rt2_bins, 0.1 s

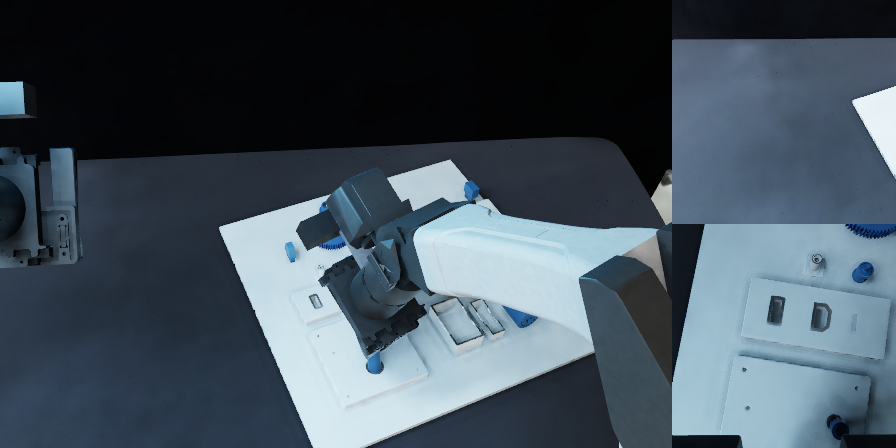R 311 -90 47, 37 19 -91, 46 -89 0, 13. L 338 243 220, 72 -3 -69, -3 -100 0, 74. Camera -119 3 709, 69 -8 -72, -10 -99 1

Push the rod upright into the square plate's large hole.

0 127 128 128 130 124 128 255 128 128 128 128 128 128 0
